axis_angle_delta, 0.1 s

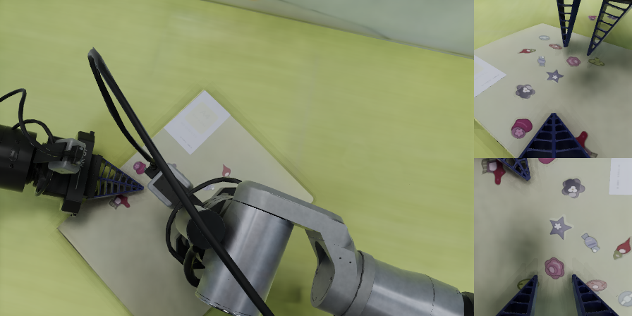R 271 57 41, 20 32 -93, 87 -50 2, 37. L 301 171 26, 7 -92 -38, -100 -7 0, 0. Camera 162 -12 823, 26 5 -96, 21 -98 0

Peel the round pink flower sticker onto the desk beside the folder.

right position: 0.1 0.2 -0.3; rotation: -0.90 0.43 0.11 0.4; gripper: 3.7
left position: 0.0 0.0 0.0
